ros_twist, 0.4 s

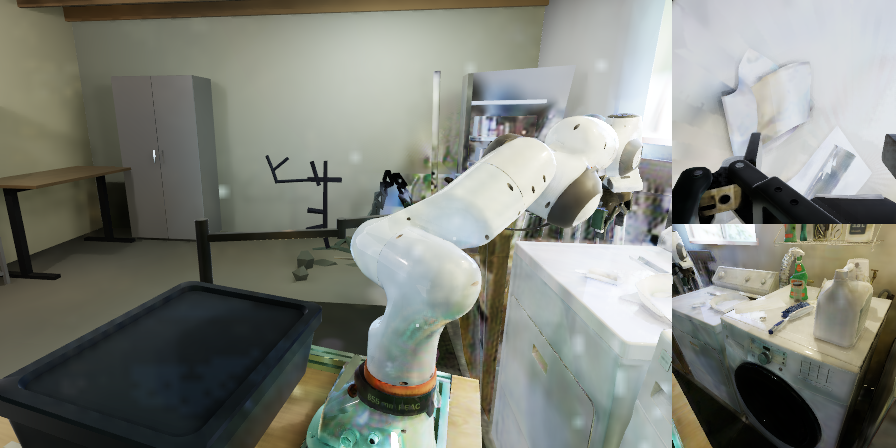R 725 -474 134, 30 -12 -95, 70 -65 30, 86. Camera -594 -82 457, 92 31 -26, 32 -95 0

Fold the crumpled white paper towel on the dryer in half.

twist: {linear: {x: -0.004, y: 0.002, z: 0.012}, angular: {x: 0.01, y: 0.00, z: 0.01}}
gripper: {position: 0.088}
